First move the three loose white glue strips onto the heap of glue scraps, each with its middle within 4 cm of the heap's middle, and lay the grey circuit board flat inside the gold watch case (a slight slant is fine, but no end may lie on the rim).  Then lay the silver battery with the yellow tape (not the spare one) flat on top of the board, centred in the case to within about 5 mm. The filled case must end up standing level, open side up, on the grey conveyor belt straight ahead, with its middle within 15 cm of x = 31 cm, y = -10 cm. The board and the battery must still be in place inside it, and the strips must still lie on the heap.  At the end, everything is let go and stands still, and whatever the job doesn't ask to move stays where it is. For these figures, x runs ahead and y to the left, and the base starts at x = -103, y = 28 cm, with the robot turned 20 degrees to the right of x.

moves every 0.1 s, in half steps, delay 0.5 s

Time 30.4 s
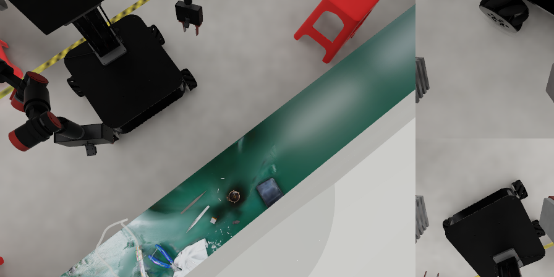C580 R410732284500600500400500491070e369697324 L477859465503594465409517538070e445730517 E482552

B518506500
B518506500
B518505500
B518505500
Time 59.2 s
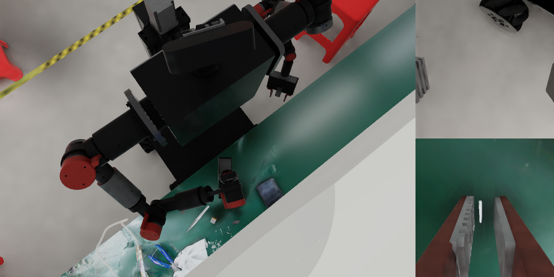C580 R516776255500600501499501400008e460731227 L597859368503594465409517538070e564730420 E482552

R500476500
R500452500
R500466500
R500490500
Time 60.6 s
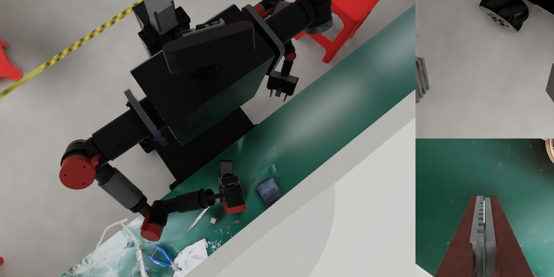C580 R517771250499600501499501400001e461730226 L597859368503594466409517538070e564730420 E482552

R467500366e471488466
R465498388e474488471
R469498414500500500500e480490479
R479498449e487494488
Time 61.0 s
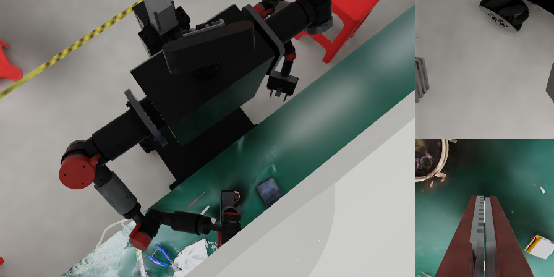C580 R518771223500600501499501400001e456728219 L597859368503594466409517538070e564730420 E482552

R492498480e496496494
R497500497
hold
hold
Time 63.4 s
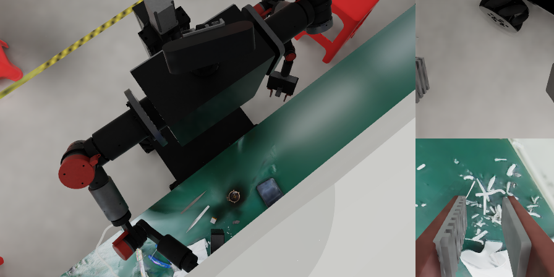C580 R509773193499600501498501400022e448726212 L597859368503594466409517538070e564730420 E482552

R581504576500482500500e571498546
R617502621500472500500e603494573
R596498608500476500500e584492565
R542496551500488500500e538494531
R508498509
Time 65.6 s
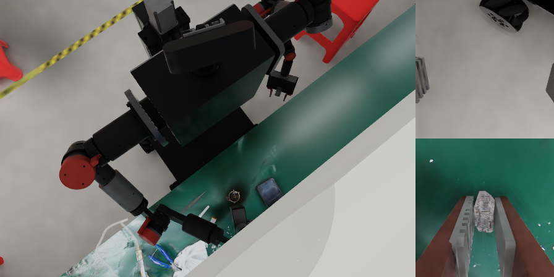C580 R530776213500600501515501401012e465726224 L597859368503594466409517538070e564730420 E482552

R500450500
R501466498
R500490500
hold
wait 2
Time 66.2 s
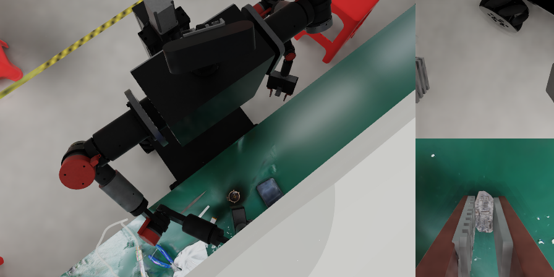C580 R529774213499600501515501401011e466726224 L597859368503594466409517538070e564730420 E482552

R501500530500484500490e500504506
R500500597500446500490e501514523
R492500647500418500490e501522536
R487500624500432500490e500518532
R490500556500470500490e499508515
R497500510
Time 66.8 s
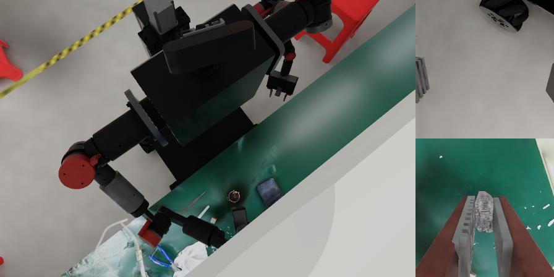C580 R529770214500600500517500401011e467725223 L597859368503594466409517538070e564730420 E482552

R500500500
hold
hold
R500508500
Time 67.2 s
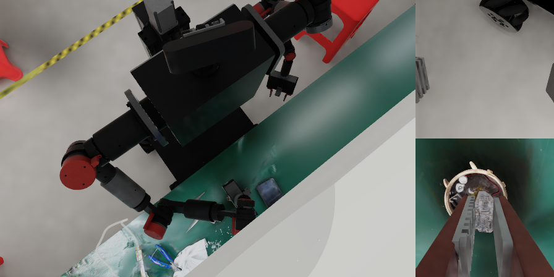C580 R528770237500600500558500419011e467728229 L597859368503594466409517538070e564730420 E482552

R502516501
R499514502
R500510500
R500506500
R500504500
R500502500500500500514
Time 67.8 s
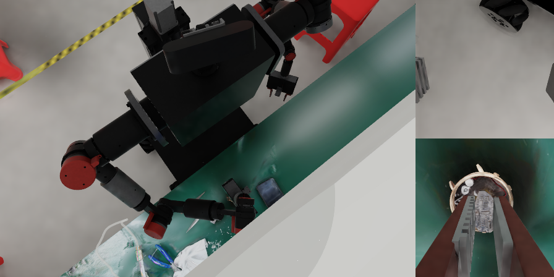C580 R528771238500600500559500419011e467728229 L597859368503594466409517538070e564730420 E482552

R500500500500500500505
hold
hold
hold
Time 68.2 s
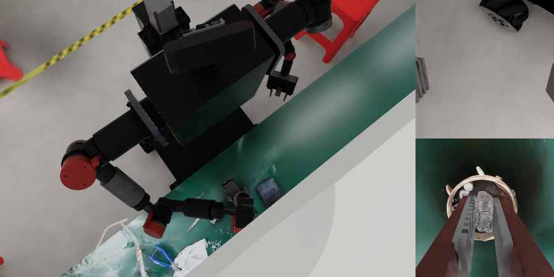C580 R528773238500600500559500419011e466729229 L597859368503594466409517538070e564730420 E482552

hold
hold
R500492500
R500486500
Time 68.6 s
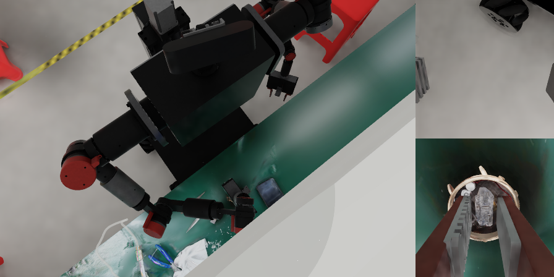C580 R528773238500600500559500419016e466729229 L597859368503594466409517538070e564730420 E482552

R500482500500500500513
R500480500500500500513
R500488500500500500506
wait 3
R496500492500496500500e496498494
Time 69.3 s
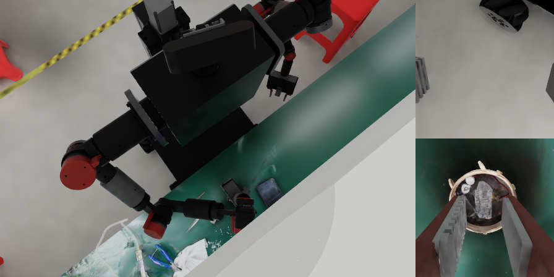C580 R528771237499600500559501419025e466729229 L597859368503594466409517538070e564730420 E482552

R483502474500486500500e482500477
R466504451500474500500e461500458
R450504433500466500500e445498442
R440502426500462500500e434496437
R435500428500462500500e431492440
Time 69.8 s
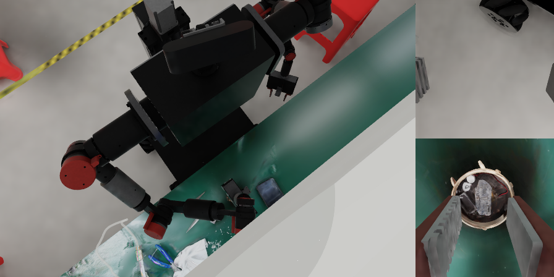C580 R528770237499600500559501420028e466728228 L597859368503594466409517538070e564730420 E482552

R436498437500464500500e435490449
R448498452499470502500e445490461
R467498472499482502500e466492476
R487498489e484496491
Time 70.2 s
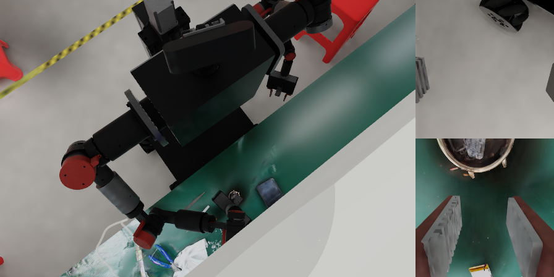C580 R520771227499600501575501434028e458728220 L597859368503594466409517538070e564730420 E482552

R497498497
hold
hold
hold
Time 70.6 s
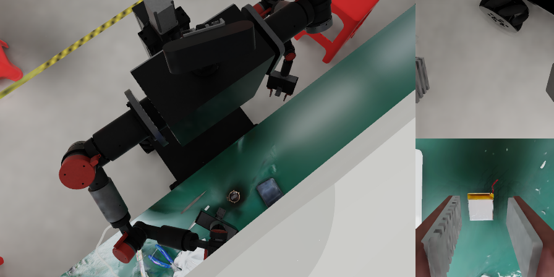C580 R508771215499600501589502454028e446727210 L597859368503594466409517538070e564730420 E482552

R502516501
R502532501500498500500
R500522500
R498510499
R498508499
R500508500
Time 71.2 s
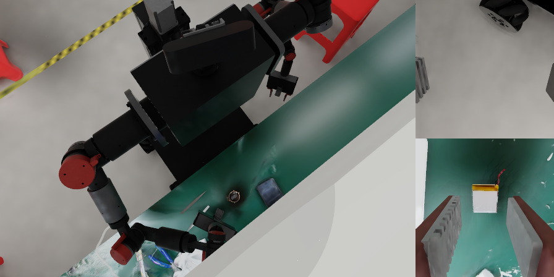C580 R507771215499600501590501456028e445726209 L597859368503594466409517538070e564730420 E482552

R500504500
R500502500500500500471
R500500500500500500471
R500500500500500500481
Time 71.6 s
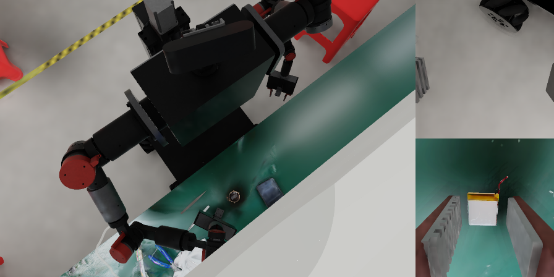C580 R508775215499600501590501457028e444727210 L597859368503594466409517538070e564730420 E482552

R500500500500500500483
R500500500500500500483
R500500500500500500483
R500474500
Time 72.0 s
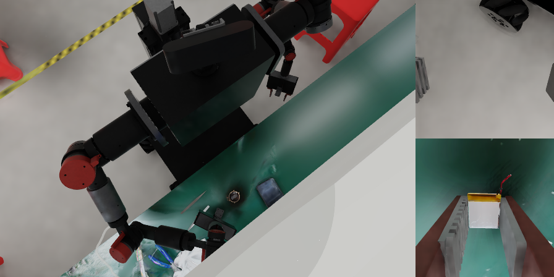C580 R508776215499600501590501457018e444728210 L597859368503594466409517538070e564730420 E482552

R500450500
R501466498e512496502
R500492500e504504508
hold
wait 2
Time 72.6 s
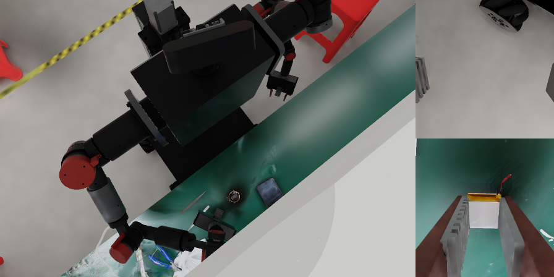C580 R507773215498600501590502457018e444727210 L597859368503594466409517538070e564730420 E482552

R515500511500502500490e512500508
R547502543501508498490e546504528
R579502580501516498490e579504553
R593500602500518500490e595500571
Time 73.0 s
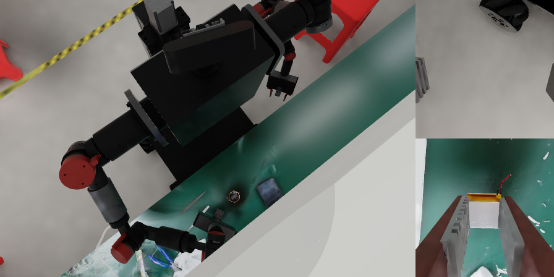C580 R507770214499600500590501457017e447727211 L597859368503594466409517538070e564730420 E482552

R581496600500514500490e586496572
R552494572500508500490e555496551
R521498532e522496522
R504500506
hold
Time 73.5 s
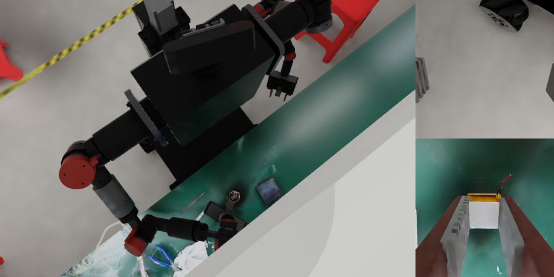C580 R519771226499600500586501449017e456727217 L597859368503594466409517538070e564730420 E482552

hold
hold
hold
R499506497
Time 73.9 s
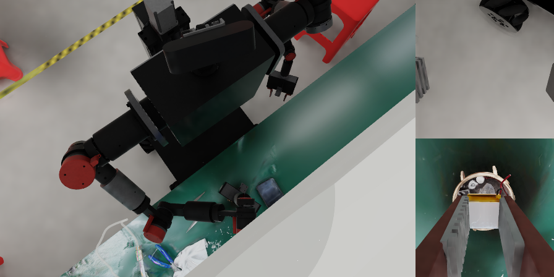C580 R528770238500600500583501445018e467727226 L597859368503594466409517538070e564730420 E482552

R497516497
R499510497
R500504500
R500504500
R501502498500500500514
R501500498500500500506
hold
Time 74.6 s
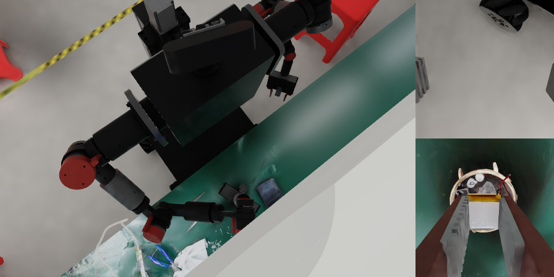C580 R528772237499600501583501444018e466727226 L597859368503594466409517538070e564730420 E482552

hold
hold
hold
hold
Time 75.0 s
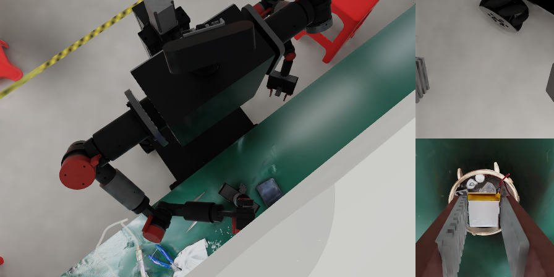C580 R528773237499600501583501444023e466728226 L597859368503594466409517538070e564730420 E482552

R500492500
R500484500
R499488502511500493534
R501494503520500485534
R501496503524502485525
R501496503524500485513
R501496503524500485500
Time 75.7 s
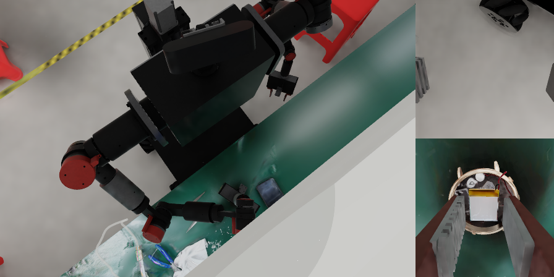C580 R527772237499600500583501444023e465728226 L597859368503594466409517538070e564730420 E482552

R501496504524502485500e466520508
R501494504526502483500
R501494504526500483500
R500496500513500492500
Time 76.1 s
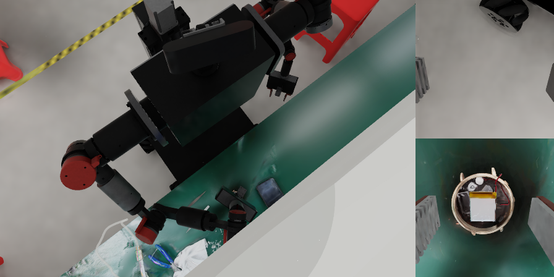C580 R528770238508599514583501445057e460730225 L597859368503594466409517538070e564730420 E482552

hold
hold
hold
R499518502
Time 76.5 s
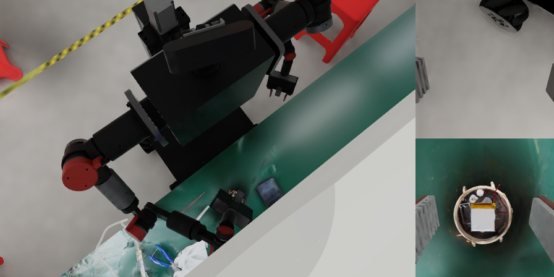C580 R529769239521592532583501445057e453734225 L597859368503594466409517538070e564730420 E482552

R501532503
R500524500
R500510500
R500508500
R500508500
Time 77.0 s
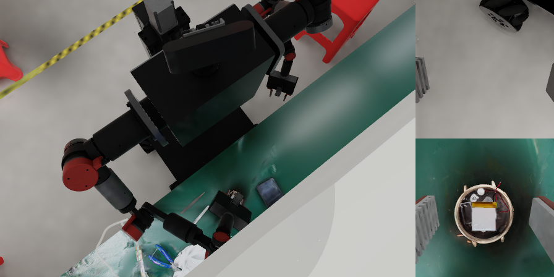C580 R529770238523591535583501444057e451735225 L597859368503594466409517538070e564730420 E482552

R500504500
R500502500500500500460
R500500500500500500460
R500500500500500500460
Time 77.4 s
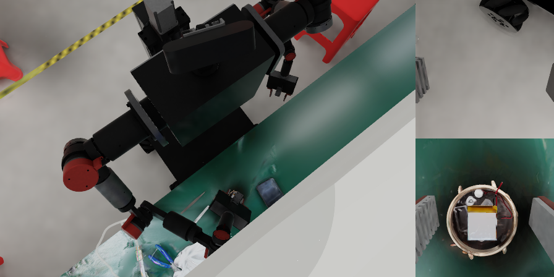C580 R529773239523591535583501445057e450736226 L597859368503594466409517538070e564730420 E482552

R501500498500500500460
R499498497500500500460
R500498500500500500460
R500476500
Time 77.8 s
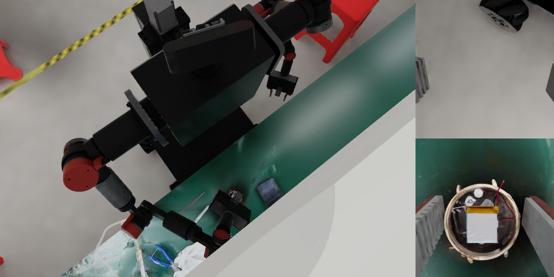C580 R529774239523591536583501444046e450736227 L597859368503594466409517538070e564730420 E482552

R500452500
R501466498
R500490500
hold
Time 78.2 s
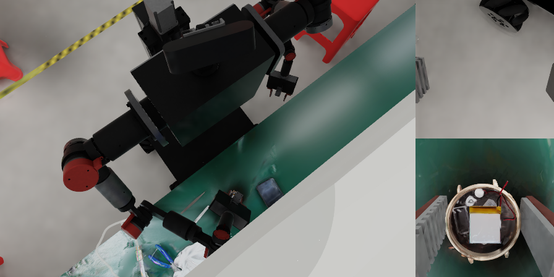C580 R529775239523591536583501444043e450736226 L597859368503594466409517538070e564730420 E482552

hold
R506498494500504500490e503498499
R522498478499518502490e509494499
R542500455499534504490e518490497
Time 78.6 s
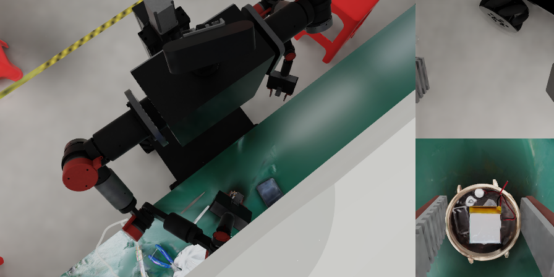C580 R529769238523591535583501444043e451734225 L597859368503594466409517538070e564730420 E482552

R560500433497548503490e527486496
R569500417497560503490e530482497
R572500403499568504490e537478497
R572498395499574502490e541474497
R569498392497576501490e543470497
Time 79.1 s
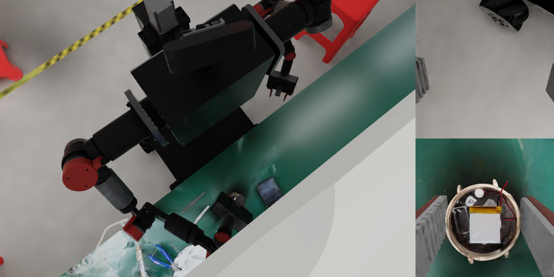C580 R532769235524591533577502437043e453734225 L597859368503594466409517538070e564730420 E482552

R563498392498574499490e543468497
R554496398497570497490e542468499
R545494407497564497490e540468500
R537494419497558497490e537468502
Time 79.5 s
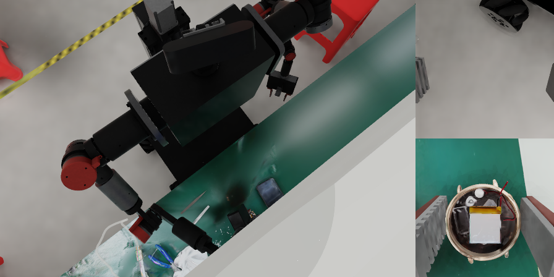C580 R546770216534593517540503408043e460730224 L597859368503594466409517538070e564730420 E482552

R531494432497550497490e533470502
R524494447497538495490e527476502
R516494463497526495490e518482502
R509496480499516497490e510488501
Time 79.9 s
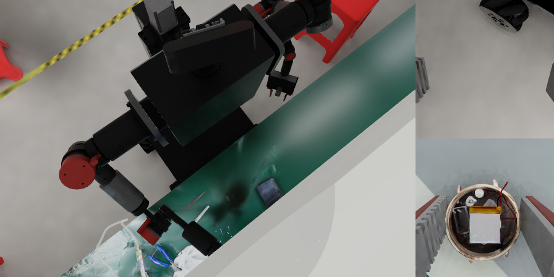C580 R558770194538592496485501401043e468724224 L597859368503594466409517538070e564730420 E482552

R504498493e506492500
hold
hold
hold
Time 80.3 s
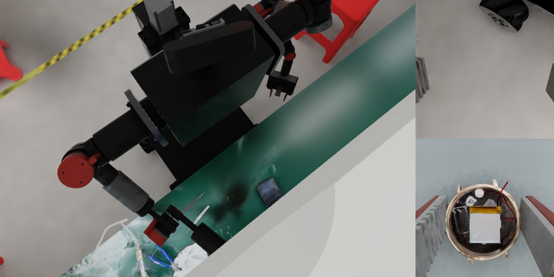C580 R564769180537591481453500412043e474718224 L597859368503594466409517538070e564730420 E482552

hold
R500514500
R502530501
R502526501
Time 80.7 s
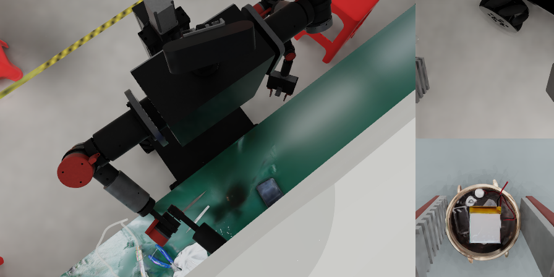C580 R565769179536591479449500414043e475718225 L597859368503594466409517538070e564730420 E482552

R500514500
R500508500
R500506500
R500502500500500500515
R499500502500500500515
R500500500500500500512
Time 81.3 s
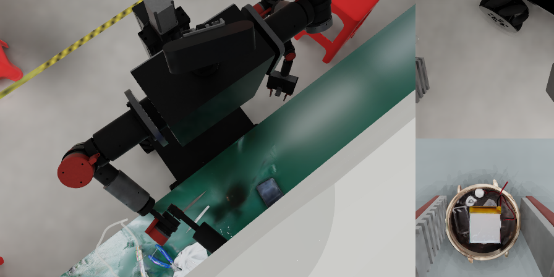C580 R565774179536591479449501414043e475718225 L597859368503594466409517538070e564730420 E482552

R500500500
hold
hold
hold
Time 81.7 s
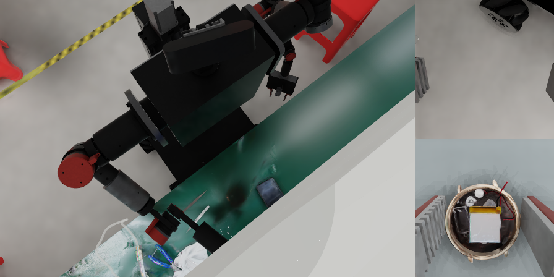C580 R565774179536591479449501414050e475718225 L597859368503594466409517538070e564730420 E482552

R498454499
R498408499
R503434499
R500484500e508494507
Re506498508
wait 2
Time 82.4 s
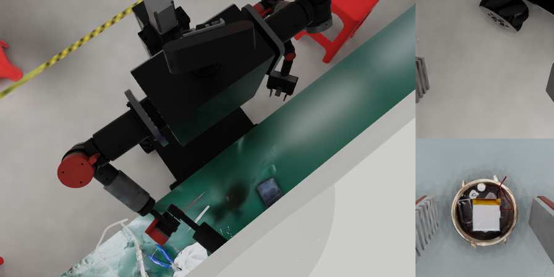C580 R564769179536591479449501414057e475718225 L597859368503594466409517538070e564730420 E482552

hold
hold
hold
hold
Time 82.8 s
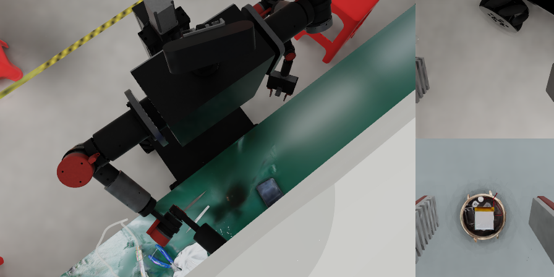C580 R565763179537591479449501414057e477716225 L597859368503594466409517538070e564730420 E482552

hold
hold
hold
hold
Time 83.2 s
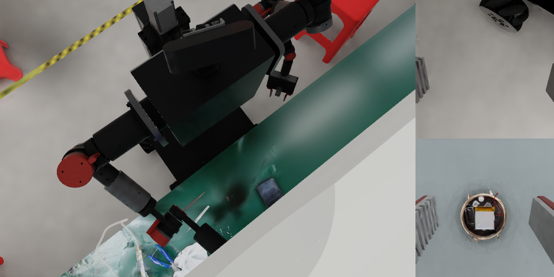C580 R565763179537591479449500414057e477716225 L597859368503594466409517538070e564730420 E482552

hold
hold
hold
hold
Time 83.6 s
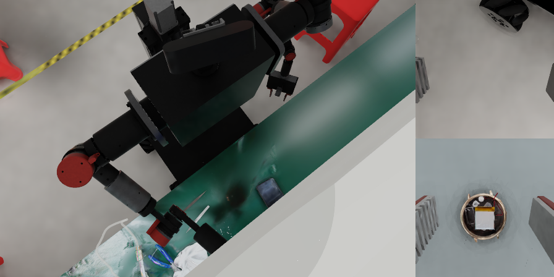C580 R565763179537591479449500414057e477716225 L597859368503594466409517538070e564730420 E482552

hold
hold
hold
hold
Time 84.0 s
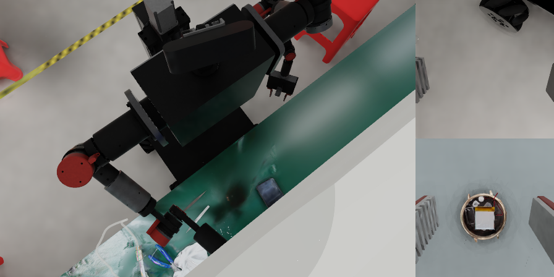C580 R565763179537591479449500414057e477716225 L597859368503594466409517538070e564730420 E482552

done
